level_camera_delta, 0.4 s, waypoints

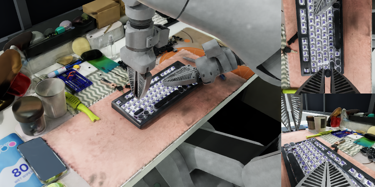R 91 685 827, -94 33 -13, -14 -1 99, 0. L -5 624 701, -2 100 2, 67 3 -74, 14. Camera 723, 0 67 75, 100 0 0

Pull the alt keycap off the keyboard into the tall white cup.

R502504501500500499500 L343472513510521518494
